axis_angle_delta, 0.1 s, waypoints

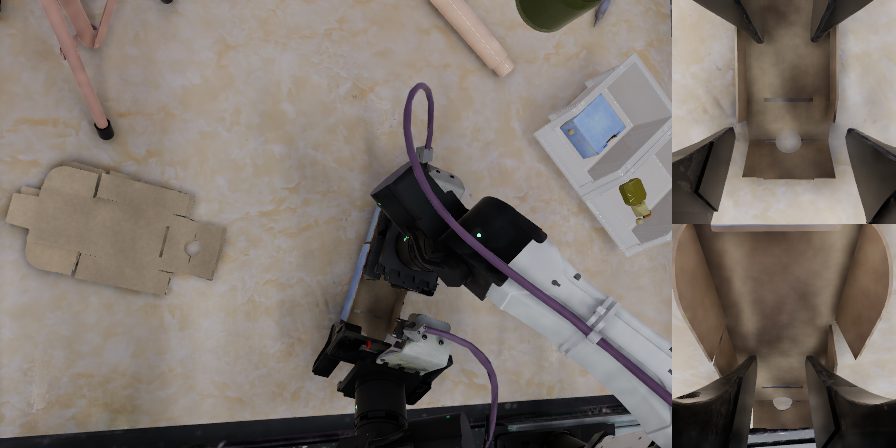R 272 -36 16, -1 0 -100, -32 -95 0, 40. L 187 -7 30, 70 -22 -68, -32 -95 -2, 90. Camera 302 199 703, 5 -24 -97, -1 -97 24

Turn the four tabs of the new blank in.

right position: -0.2 -0.2 -0.4; rotation: -0.58 0.43 0.69 1.0; gripper: 3.9
left position: 0.4 0.0 0.0; rotation: -0.47 0.88 -0.08 0.2; gripper: 9.0
